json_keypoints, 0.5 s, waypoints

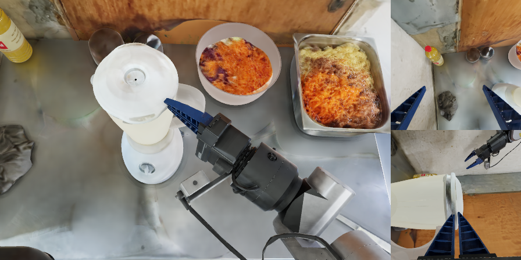R 368 -195 421, 61 79 0, 1 -1 100, 5. L 537 219 506, 57 -8 -82, -14 -99 0, 101. Camera 156 -211 873, 35 -5 -94, -1 -100 5
{"right": {"points": [294.3, -289.8, 421.0, 367.7, -194.9, 408.7, 367.9, -195.1, 434.0]}, "left": {"points": [468.8, 228.5, 604.5, 528.9, 158.9, 506.5, 545.7, 278.7, 506.4]}}

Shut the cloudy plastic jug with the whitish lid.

{"right": {"points": [294.8, -290.5, 413.2, 368.4, -195.7, 403.0, 368.6, -195.8, 423.0]}}
